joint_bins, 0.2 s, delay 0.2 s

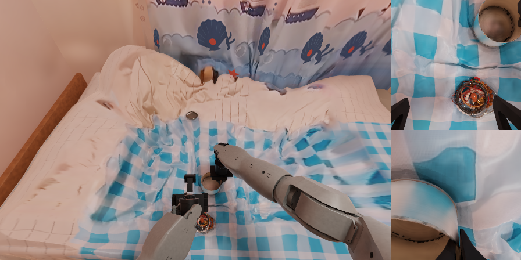R joints -43 -11 74 39 -120 -53 -56, 569 -67 55, -20 -5 -98, -3 -100 6, 4. L joints -8 15 -29 -105 58 50 -56, 433 80 177, 42 0 -91, 1 -100 0, 89. Torso joints -302. Base. Camera 158 61 971, 63 0 -77, 0 -100 0

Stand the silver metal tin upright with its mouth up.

124 128 147 128 114 132 131 93 128 128 128 128 128 128 128 253 128 128 128 128
